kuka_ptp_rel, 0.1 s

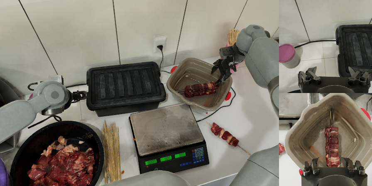R joints 69 40 -133 49 44 16 -69, 581 -591 217, 21 3 -98, 98 -6 21, 62. L joints 126 55 -96 -95 -150 27 -55, 624 101 254, 59 -7 -81, -12 -99 0, 88. Camera 72 -49 972, 56 -16 -81, -26 -96 0

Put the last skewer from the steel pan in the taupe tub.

END
